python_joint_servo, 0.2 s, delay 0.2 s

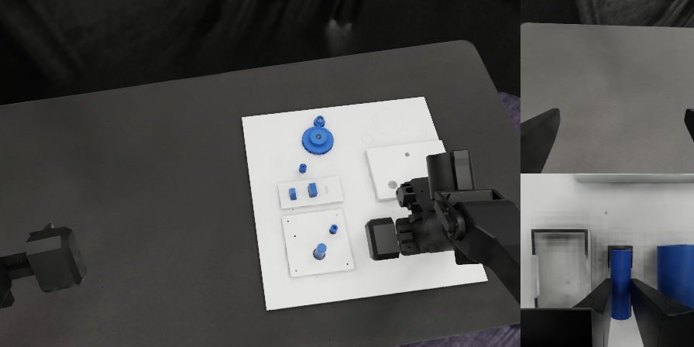R joints -10 91 53 -38 -1 -5, 306 -301 35, 23 -2 -97, -9 -100 0, 11. L joints 0 71 74 -45 -1 0, 354 253 273, 74 2 -67, 1 -100 -2, 86. Camera 152 -6 757, 41 -8 -91, -22 -98 -1
right.servo_j([-0.175, 1.594, 0.919, -0.659, -0.016, -0.083])
right.gripper.move(0.011)
left.servo_j([0.003, 1.238, 1.295, -0.788, -0.017, 0.006])
left.gripper.move(0.086)

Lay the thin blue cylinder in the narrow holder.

right.servo_j([-0.173, 1.606, 0.908, -0.637, -0.017, -0.078])
right.gripper.move(0.000)
